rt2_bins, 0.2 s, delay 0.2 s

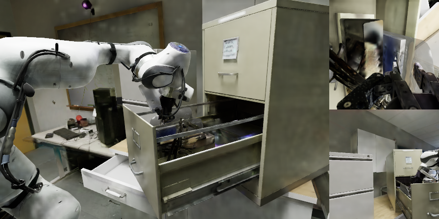R 462 -115 351, 31 45 -83, 42 72 55, 29. Camera -168 -551 589, 81 54 -24, 54 -84 -5

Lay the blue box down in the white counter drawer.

0 128 128 127 128 128 128 169
